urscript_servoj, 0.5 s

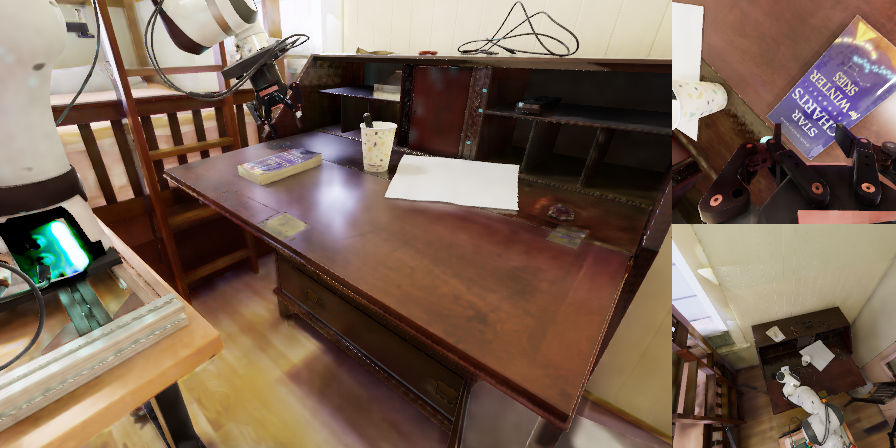R joints 31 8 -22 -137 -35 144 2, 514 22 90, 13 -37 -92, -57 73 -38, 66. Camera -34 -640 281, 65 59 -48, 67 -74 -1
servoj([0.5447, 0.1336, -0.3884, -2.3846, -0.6115, 2.5140, 0.0397])
rq_move(63)

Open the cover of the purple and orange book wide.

servoj([0.4176, 0.0366, -0.3990, -2.5144, -0.2788, 2.6736, -0.8002])
rq_move(64)
